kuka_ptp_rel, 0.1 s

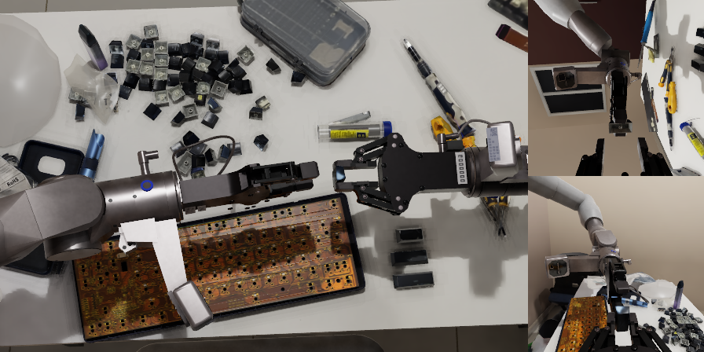R joints 64 61 -110 -83 80 -49 61, 343 -110 169, -1 100 5, 100 1 4, 16. L joints -67 46 110 -101 36 -13 29, 343 -65 173, 15 -99 -7, 0 7 -100, 40. Camera 100 -12 1084, 26 -1 -97, -4 -100 0

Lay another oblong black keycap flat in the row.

R: PTP_REL {A1 3.65, A2 3.02, A3 -0.84, A4 -3.09, A5 -6.01, A6 6.00, A7 -2.79}
R: GRIP(2.5)
L: PTP_REL {A1 -1.58, A2 3.13, A3 0.54, A4 -1.53, A5 0.07, A6 -1.80, A7 -1.58}
L: GRIP(37.8)
